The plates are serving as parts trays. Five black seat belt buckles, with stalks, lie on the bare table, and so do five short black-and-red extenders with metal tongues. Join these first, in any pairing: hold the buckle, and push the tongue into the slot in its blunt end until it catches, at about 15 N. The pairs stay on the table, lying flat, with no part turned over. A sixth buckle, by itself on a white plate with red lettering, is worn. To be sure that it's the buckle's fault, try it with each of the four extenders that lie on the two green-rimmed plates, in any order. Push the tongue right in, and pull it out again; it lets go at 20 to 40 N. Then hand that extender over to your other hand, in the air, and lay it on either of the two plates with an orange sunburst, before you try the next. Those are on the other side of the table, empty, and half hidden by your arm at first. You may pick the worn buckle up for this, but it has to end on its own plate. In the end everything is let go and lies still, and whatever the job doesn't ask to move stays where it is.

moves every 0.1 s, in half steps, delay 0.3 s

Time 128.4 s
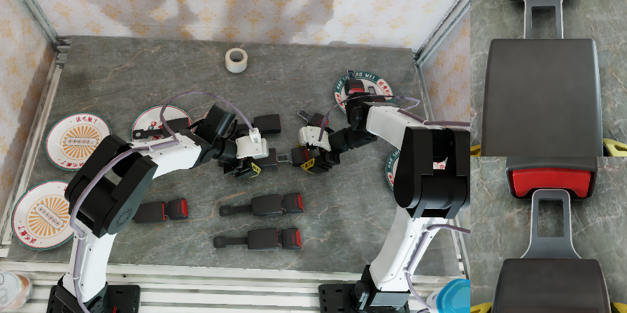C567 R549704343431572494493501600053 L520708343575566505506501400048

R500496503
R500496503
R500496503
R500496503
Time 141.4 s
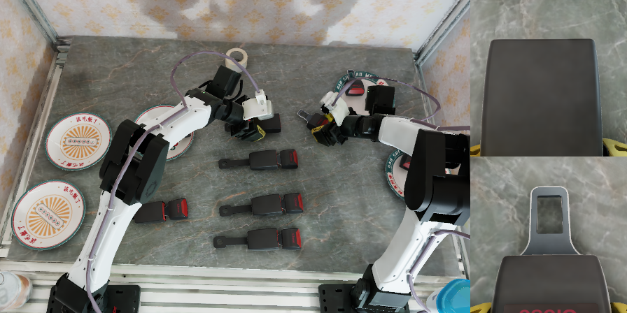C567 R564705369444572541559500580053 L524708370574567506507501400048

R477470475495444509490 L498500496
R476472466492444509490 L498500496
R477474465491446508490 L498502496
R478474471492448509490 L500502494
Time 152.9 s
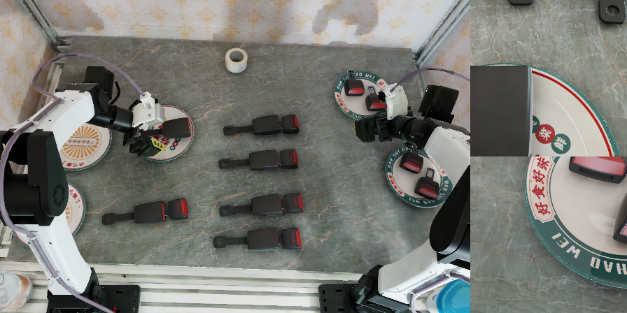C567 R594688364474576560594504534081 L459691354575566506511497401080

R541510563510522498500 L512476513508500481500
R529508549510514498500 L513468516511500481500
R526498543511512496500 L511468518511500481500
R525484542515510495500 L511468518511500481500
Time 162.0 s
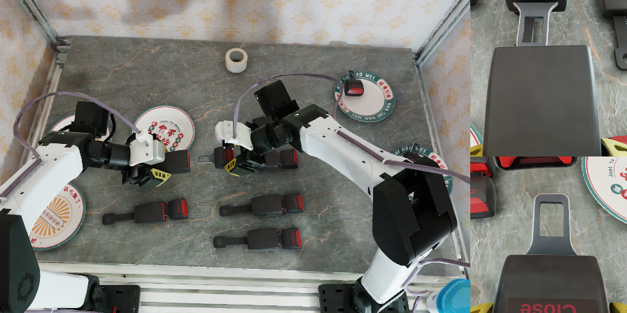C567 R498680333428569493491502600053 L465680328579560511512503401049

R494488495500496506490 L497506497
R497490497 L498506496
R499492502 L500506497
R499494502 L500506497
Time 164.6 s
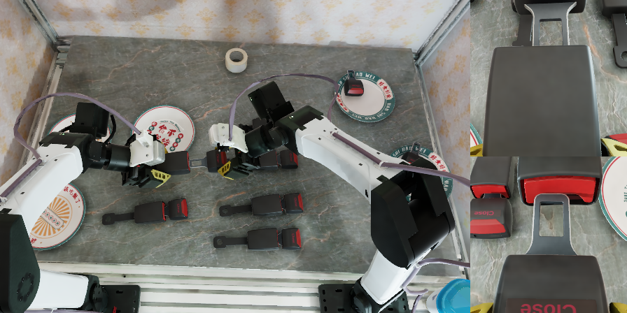C567 R494678329426566488486503599053 L465681328579560511512503401049

R493510505
R495510503 L503500497
R496506505 L505498497
R497504503 L505496497
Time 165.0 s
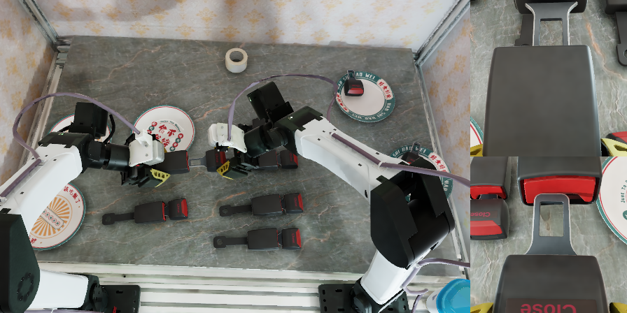C567 R493678330425566489488502599053 L464681328578561512513503401049

R499504502 L507496495
L507496495
L507496495
R508498499500496500490 L507496495
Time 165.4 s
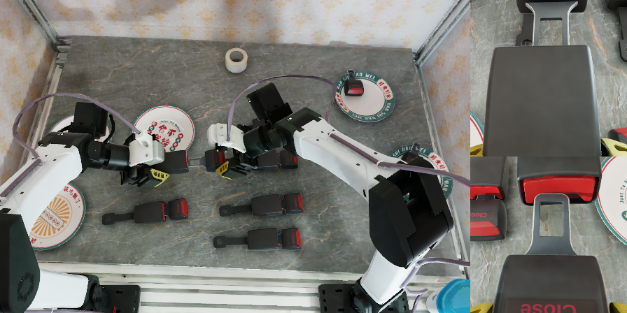C567 R493679330425566490488502599053 L464681328578562512513503401049

R517494499502496501490 L507496495
R520498501 L507496495
R526504504498498499490 L507496495
R524504502 L505496497
R521504500 L504496498
R521502497 L496502502
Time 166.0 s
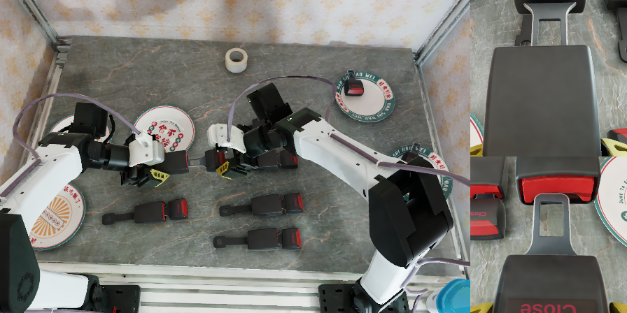C567 R493679330425565490487501599053 L464681328578562512513503401049

R521504497 L493504505
R521504497 L493504505
R521504497 L495504503
R520504496 L495504503
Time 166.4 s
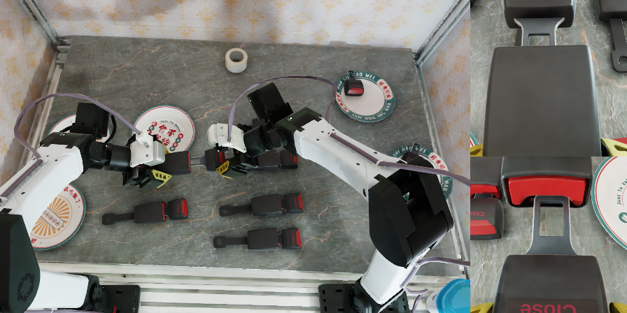C567 R493679331425565490487499599053 L466680327580559510511502401049

R518504494494500498490 L495504503
R511502491494500498490 L495504503
R505502488 L495504503
R502500488 L495504503
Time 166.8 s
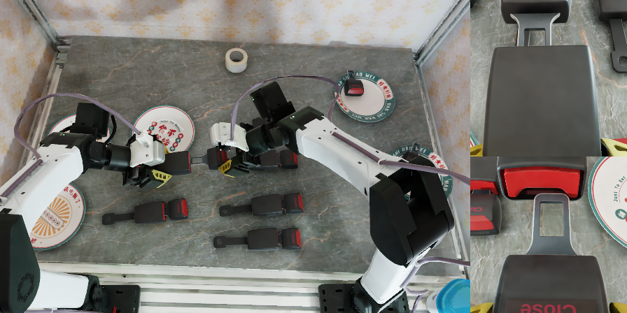C567 R494679332425565491487499599053 L466680327580559510511502401049

R501498493 L495504503
R500498494 L495504503
R498498496 L495504503
L495504503
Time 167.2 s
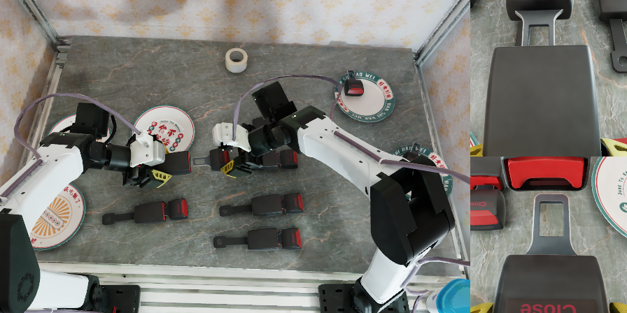C567 R495680331425566489487501599053 L466680327580559510511502401049

R498496499 L496502502
R499494502
R499494502
R499494502
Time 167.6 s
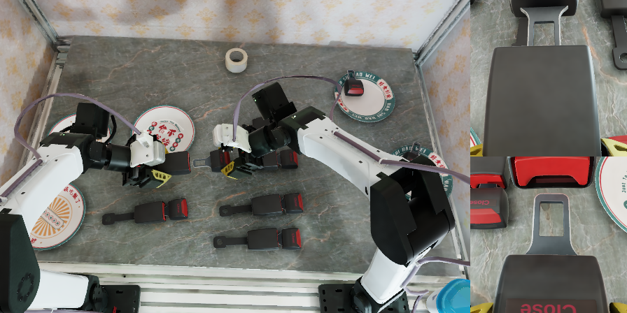C567 R496680330426566489487502599053 L465681328579560511511503401049

R499494502
R499496502
R499496502
R498494506
R495492512502502501490
R491492511
R487494510
R484492510
R481492510
R478494505
R477498502502500501490
R479498506
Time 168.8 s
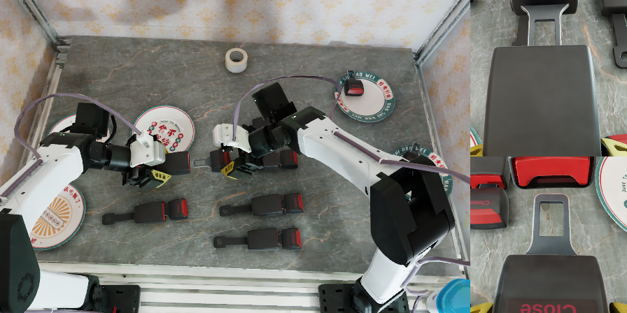C567 R495680330426566489487503599053 L465681328579560511512503401049

R484498510
R487498512
R487498512
R487498512
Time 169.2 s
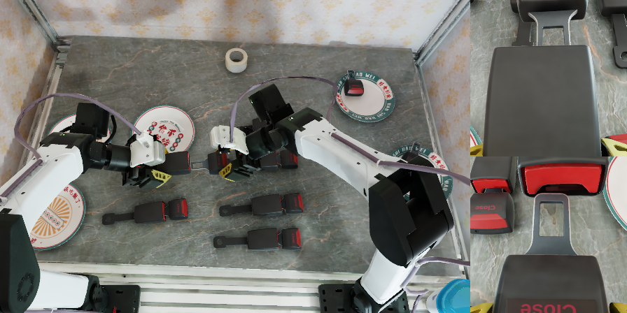C567 R494680329426566487486504599053 L465681328579560511512503401049

R487498512
R491500511
R494500510
R496502507
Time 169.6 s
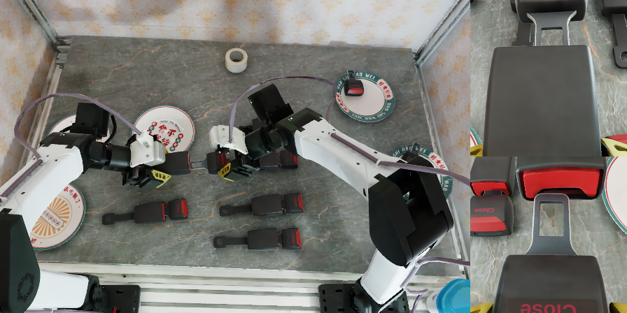C567 R493680329425565488487504599053 L465681328579560511512503401049

R500504506
R500504503
hold
hold
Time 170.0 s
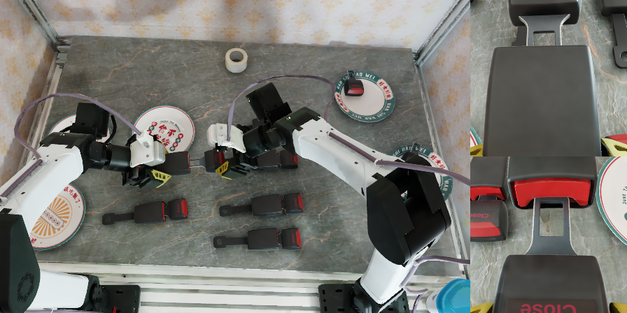C567 R492679330425565488487502599053 L465681328579560511512503401049

hold
hold
R492498501503498503490
R483496501505494507490
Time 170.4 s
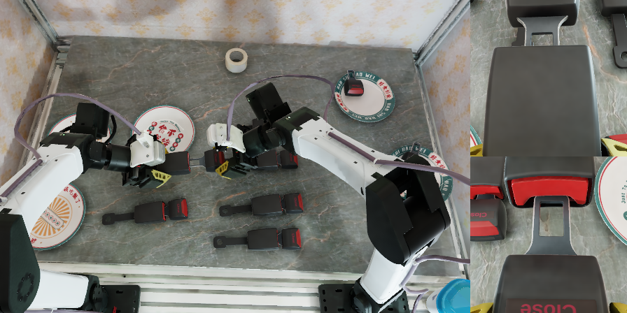C567 R492680330425565489487502599053 L465681328579560511512503401049

R460482492505490512490 L511492499501504496490
R442468482506486518490 L521484497502508488490
R434458475506482524490 L527478496503510484490
R432446471505480528490 L534472494503512481490
R422434465506476534490 L541464493507514477490
R413424457507472541490 L550458490508518472490
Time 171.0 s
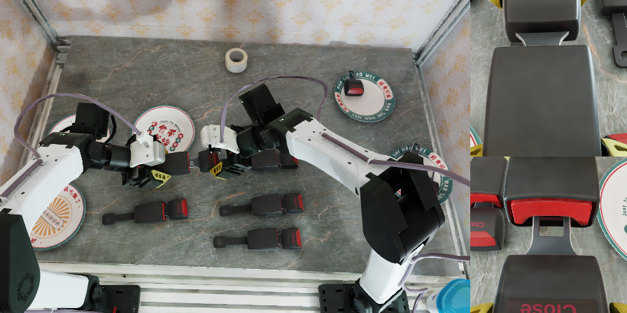C567 R489680330425565488485500599053 L465681328579561511512502401049

R408416453508470543490 L554454489508520470490
R405412451509468545490 L559450487509522468490
R402406445511464549490 L563446485509524465490
R399400443511462552490 L565444485510524464490
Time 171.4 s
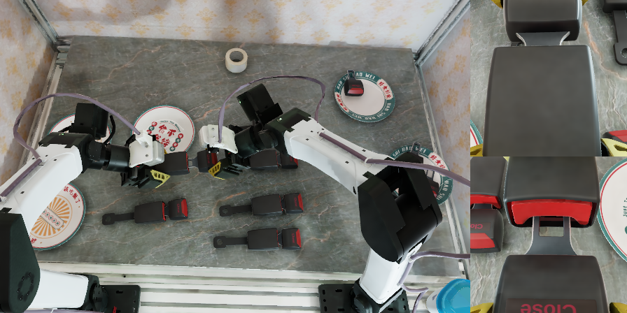C567 R488680330425565488485501599053 L464681328578561511513502401049

R400398441511462552490 L567442486511524462490
R415404449511464549490 L562446489511522465490
R436430467509476536490 L545460494511516475490
R459454483506486524490 L527474499507510485490
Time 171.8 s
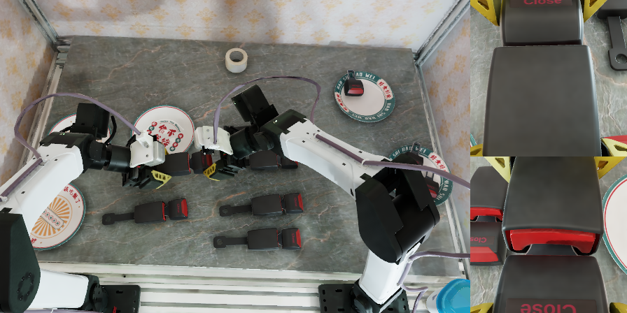C567 R485679329424564487483500599053 L465681327580560510511501401049

R472470492503492515490 L517484501505506491490
R486486501502498507490 L506492505505502497490
R484484500502498507490 L507492504504502495490
R484484500503496508490 L507492504504502495490
R484484500503496508490 L509492505504502495490
R484484500503496508490 L509492505504504495490
R484484500503496508490 L509492505504504495490
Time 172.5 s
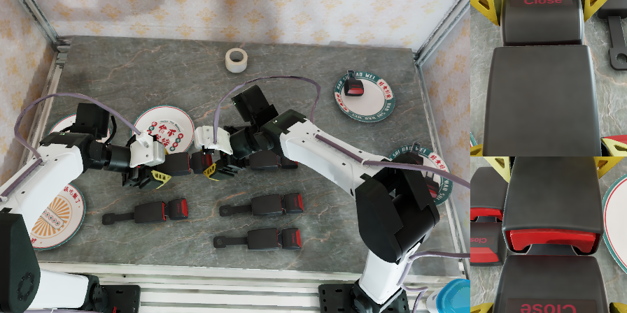C567 R485679329424564487484500599053 L465681327580560510512501401049

R486484498503496508490 L509490505504502495490
R486484498503496508490 L509490502504502495490
R486484498503496508490 L509492502504502495490
R486484498503496508490 L507492504504502495490
R487484500503496508490 L507492504504502495490
R487484500503496508490 L509492502504502495490
R486484498503496508490 L509492502504502495490
R486484498503496508490 L509492502504502495490
R486484498503496508490 L509492502504502495490
R486484498503496508490 L509492502504502495490
R487484497503496508490 L507492501504502495490
R487486497503496508490 L507492501
R519508508498506493490 L485506503499496507490
R553528519494516479490 L461522503494490519490
R574542524479522466490 L444532505514482533490
R597554528464528456490 L428542504533478544490
R617568523486530451490 L419548494482478543490
R641582520516536448490 L409552486421480538490
R643580520490538444490 L411558493464478543490
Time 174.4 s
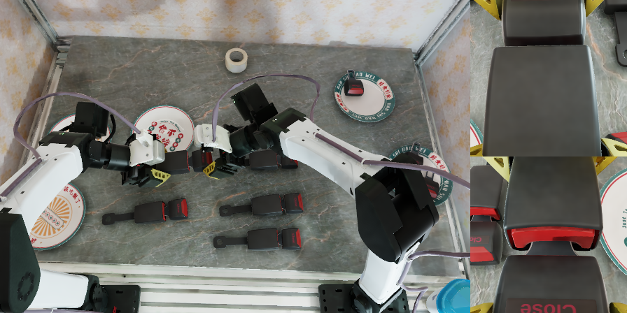C567 R485679330425565488485501599053 L464681328578561514513506401049

R642570516453536441490 L408558487532474551490
R638574507470532443490 L401552471500474550490
R647582512508534444490 L403552475432476542490
R652584522490538441490 L410562494464474543490
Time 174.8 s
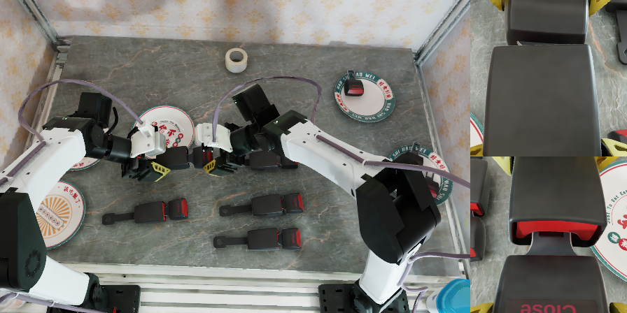C567 R485680332425566492488497599053 L464681330578563509511499401049

R647576515451536440490 L408564490532472551490
R645578505468532442490 L401554471500474550490
R615568498509522455490 L433526477438484526490
R578552467490510465490 L460512516482488518490
